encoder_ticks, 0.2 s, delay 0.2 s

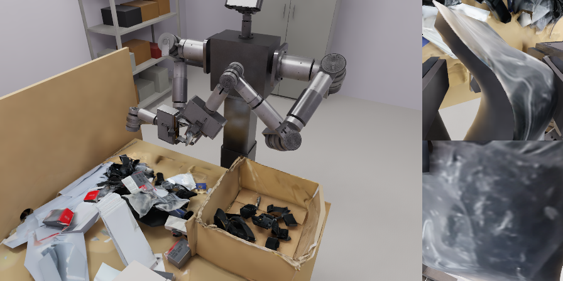R joints 120 -104 -70 -87 68 108 20, 415 -47 285, 5 100 -8, 0 -8 -100, 80. L joints -144 -104 139 -97 -53 105 -82, 449 -22 304, 0 -49 -87, 1 -87 49, 42. Camera 1281 507 957, -73 -39 -56, -47 88 0
3417,866,1257,1057,2826,3276,2279,80,406,869,3632,949,1446,3241,1115,42

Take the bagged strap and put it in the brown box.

3417,865,1257,1057,2826,3276,2279,80,425,991,3614,823,1402,3363,1160,35
